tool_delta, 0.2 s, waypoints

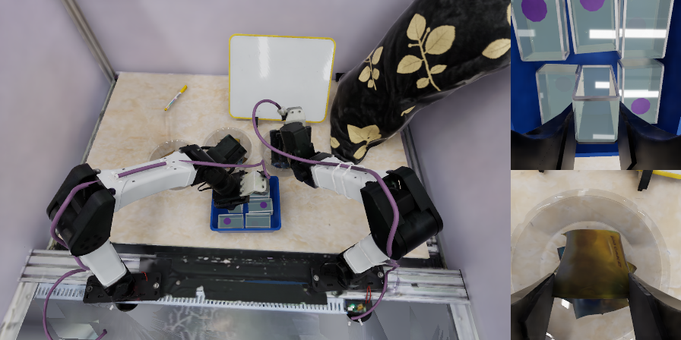R 98 772 508, -10 57 81, 99 -1 13, 68. L -68 796 338, 43 90 -2, -1 -2 -100, 34. Camera 864, 0 87 49, 100 0 0

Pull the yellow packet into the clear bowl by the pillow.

R500500500500500500497 L493501506501497499490
